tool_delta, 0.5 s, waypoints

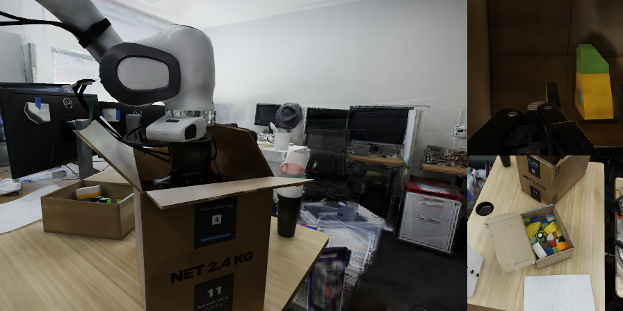R -70 229 444, 2 100 2, 90 -3 44, 43. Camera 382, 1 20 98, 100 -5 0

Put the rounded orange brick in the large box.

R535476363500502430501
